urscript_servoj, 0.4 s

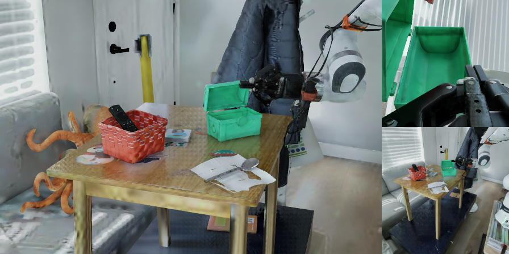R joints -41 -5 5 -147 117 105 -67, 556 -145 136, 91 41 7, -14 15 98, 4. Camera 300 1217 486, 27 -90 -33, -96 -29 0
servoj([-0.7162, -0.0945, 0.0806, -2.5653, 2.0355, 1.8265, -1.1635])
rq_move(244)

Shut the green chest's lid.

servoj([-0.7254, -0.0754, 0.0640, -2.6149, 2.0437, 1.7246, -1.4045])
rq_move(254)
